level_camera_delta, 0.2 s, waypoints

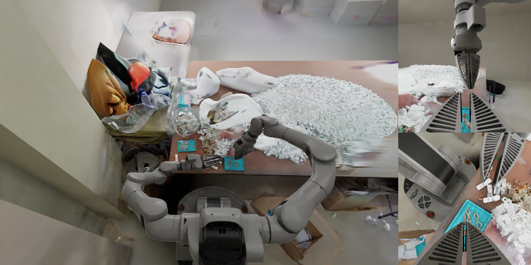R 206 1176 612, -25 96 -10, -51 -4 86, 3. L 93 1169 603, 98 0 19, 19 0 -98, 16. Camera 1296, -2 82 57, 100 3 0

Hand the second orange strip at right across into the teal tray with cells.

R483494506497513503499 L500500500500500500501
